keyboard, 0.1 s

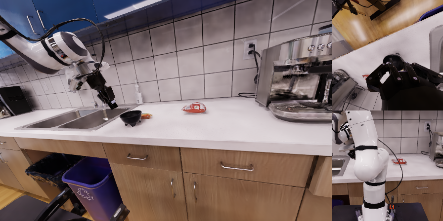R -286 118 565, 33 94 0, -74 26 62, 33. Camera 245, -4 30 95, 99 13 0

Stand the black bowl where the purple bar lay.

> d4 w11 k1 e1 j2 z13
